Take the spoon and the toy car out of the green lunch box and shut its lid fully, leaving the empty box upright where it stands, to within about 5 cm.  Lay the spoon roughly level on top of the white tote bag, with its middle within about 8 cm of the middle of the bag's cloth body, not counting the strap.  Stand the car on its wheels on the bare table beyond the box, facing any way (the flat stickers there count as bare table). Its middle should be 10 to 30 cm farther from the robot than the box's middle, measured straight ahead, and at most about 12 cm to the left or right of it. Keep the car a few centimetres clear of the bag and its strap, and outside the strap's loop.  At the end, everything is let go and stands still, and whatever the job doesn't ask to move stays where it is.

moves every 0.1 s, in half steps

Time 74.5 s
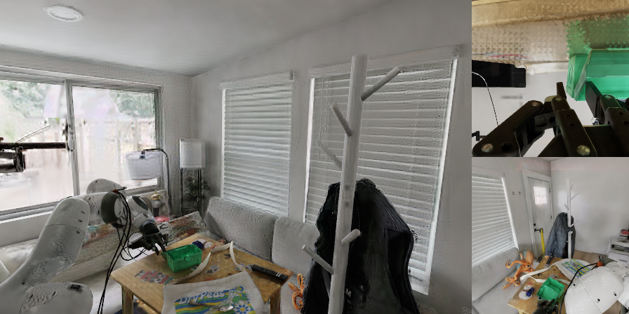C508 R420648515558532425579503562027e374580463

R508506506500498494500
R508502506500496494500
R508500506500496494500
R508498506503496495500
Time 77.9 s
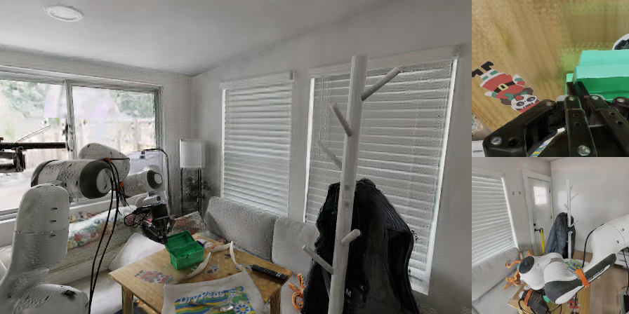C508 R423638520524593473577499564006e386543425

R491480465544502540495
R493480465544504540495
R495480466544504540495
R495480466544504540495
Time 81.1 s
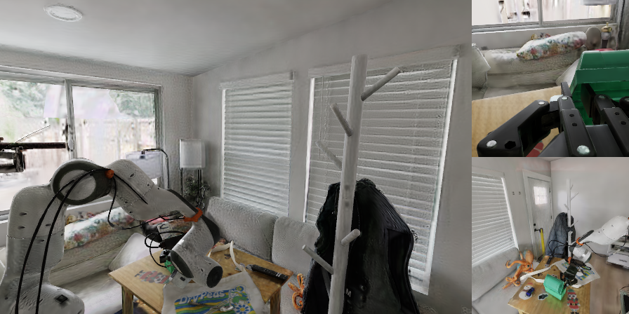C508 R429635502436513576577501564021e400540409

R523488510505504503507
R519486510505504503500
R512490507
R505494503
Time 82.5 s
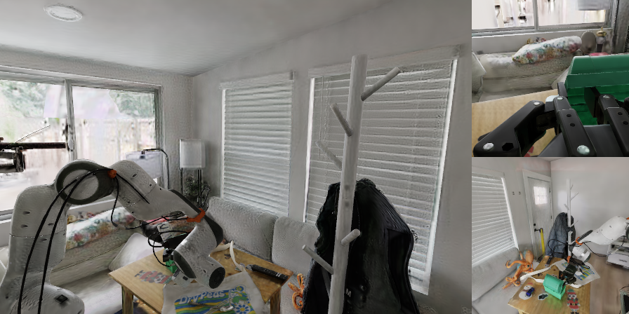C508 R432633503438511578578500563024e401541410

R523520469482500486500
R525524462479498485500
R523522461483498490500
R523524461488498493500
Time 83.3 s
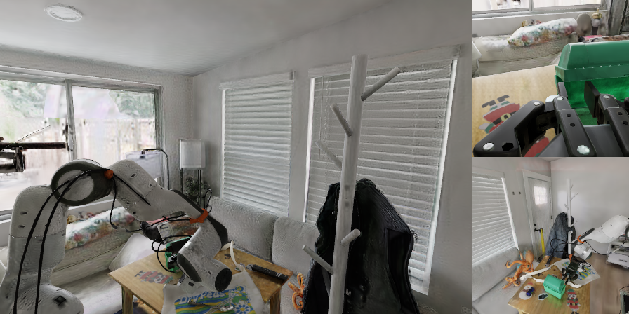C508 R440637494441520578580500561024e402540408

R525500454490494494510
R523492455487494491510
R517476463480492487525
R514458467475494482518
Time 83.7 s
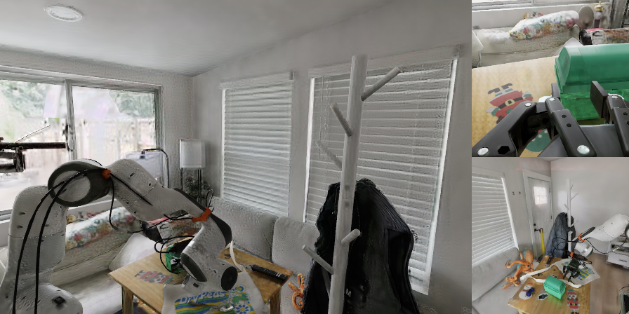C508 R444637489440526576578500562042e402540405

R513446470470498479533
R511438472469500475523
R508436475469500475532
R507438478469500475523
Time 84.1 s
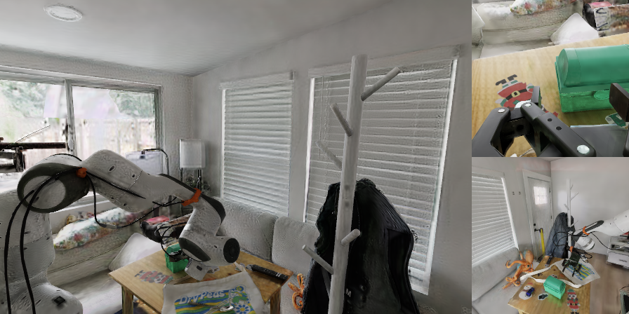C508 R447629485442542570577501563078e396537393

R504458483477502481515
R501478489486502487505
R500496492492502492500
R500508492492502494500
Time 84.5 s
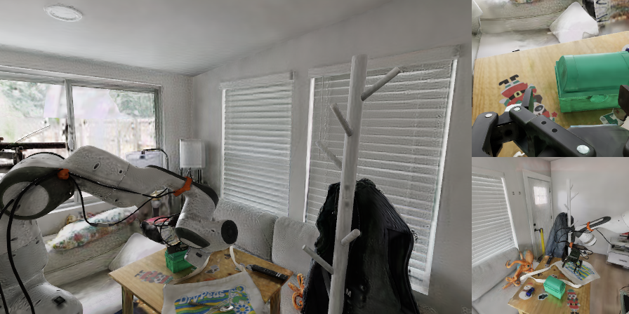C508 R447623485444547568578500563088e393536386

R500514492490502494500
R497512490490502494500
R496508493495500495500
R495500495
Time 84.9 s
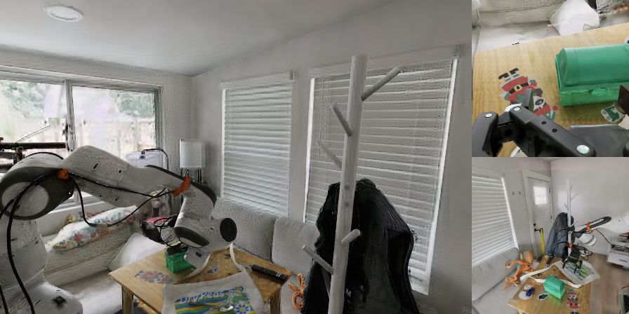C508 R447625484446551567578501563088e392536385

R497498497
R499498496
hold
hold
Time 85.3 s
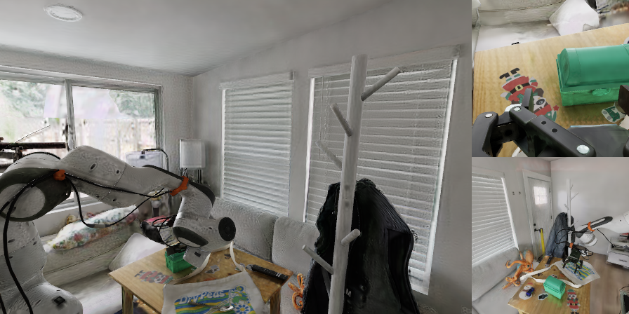C508 R447625484446551567578500563088e392536384

hold
hold
hold
hold
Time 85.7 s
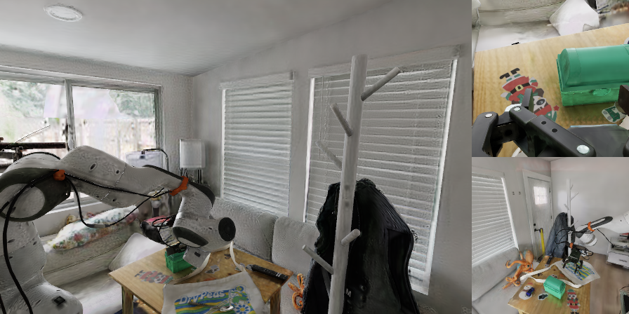C508 R447625484446551567578500563088e392536384

hold
hold
hold
hold
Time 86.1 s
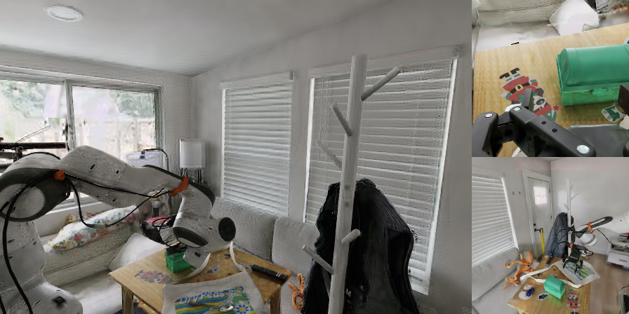C508 R447625483446551567578500563088e392536384

hold
hold
hold
hold
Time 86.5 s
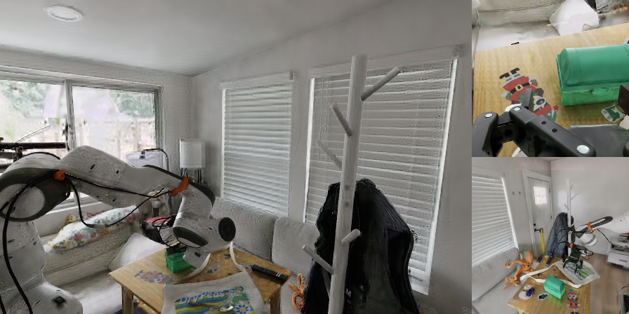C508 R447625483446551567578500563088e392536384

done
